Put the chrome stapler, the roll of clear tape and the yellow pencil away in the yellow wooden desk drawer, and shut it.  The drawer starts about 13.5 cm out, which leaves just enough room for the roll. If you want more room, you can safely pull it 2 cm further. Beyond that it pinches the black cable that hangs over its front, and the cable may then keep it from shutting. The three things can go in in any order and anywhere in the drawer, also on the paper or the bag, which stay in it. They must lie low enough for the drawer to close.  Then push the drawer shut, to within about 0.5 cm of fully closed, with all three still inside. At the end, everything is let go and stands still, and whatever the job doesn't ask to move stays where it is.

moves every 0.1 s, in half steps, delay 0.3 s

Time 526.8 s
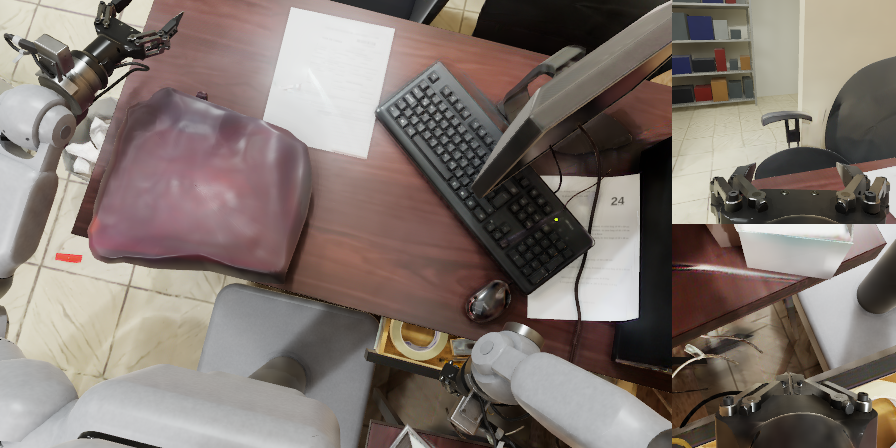C581 R558759213494597478417507555001e589602207 L428706382547530583587500451088e358709240

R514500559525500492500
R509498539516500496500
R507498529508500499500
R508500525506500498500
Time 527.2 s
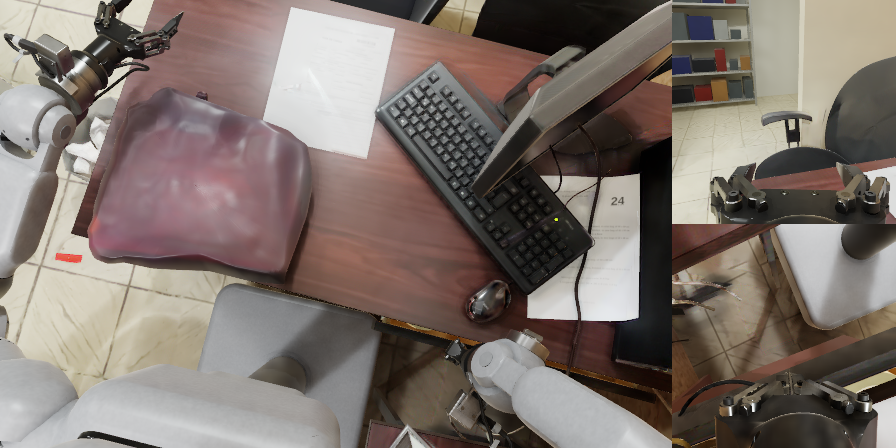C581 R562759229500600502417499556001e589601202 L428706382547530583587500451088e358709240

R510500531507500497500
R506498521
R506498515
R506498515
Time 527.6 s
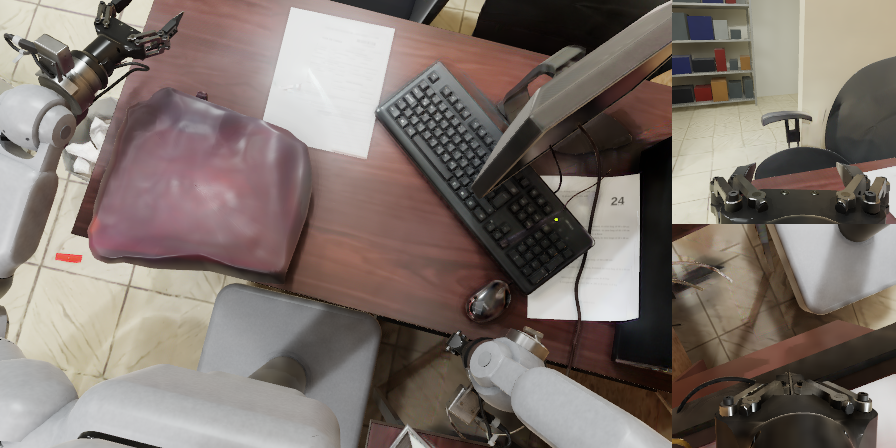C581 R563759234502600507417497556001e589602201 L428706382547530583587500451088e358709240

R506498515
R506498515
R506498515
R506498515
R506498515
R500494496498502501507
R496488478493502503507
R495468470486500503512
R493450471483500505509
R497424486480500504520
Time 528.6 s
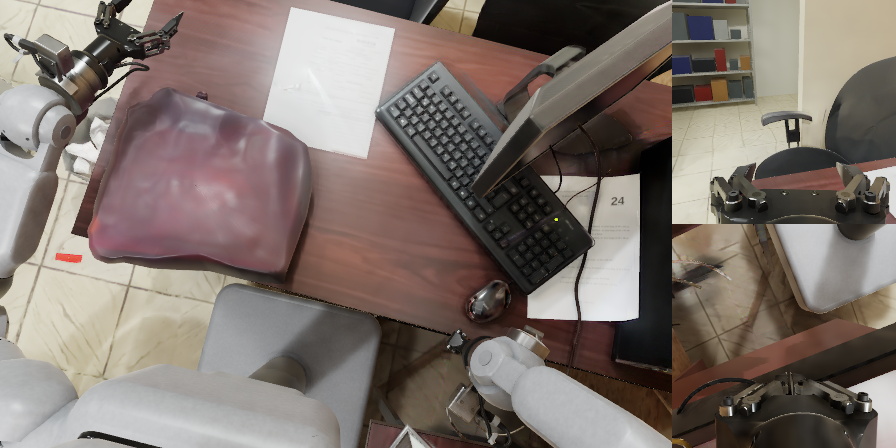C581 R563758233501600506417497556004e588600201 L428706382547530583587500451088e358709240

R500406494478500504516
R505408507486498503531
R508420510494500500524
R505444507496500500525
